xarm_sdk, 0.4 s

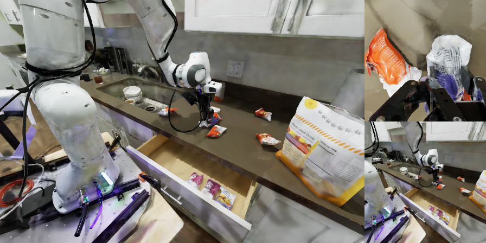R 544 -96 32, 8 -20 -98, 43 89 -14, 38. Camera -8 -485 481, 56 60 -57, 73 -68 0
arm.set_servo_cartesian([543.7, -95.7, 32.0, -171.7, 9.3, 155.4])
arm.set_gripper_position(369)

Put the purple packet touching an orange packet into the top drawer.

arm.set_servo_cartesian([544.1, -96.2, 29.2, -172.1, 8.7, 155.3])
arm.set_gripper_position(727)
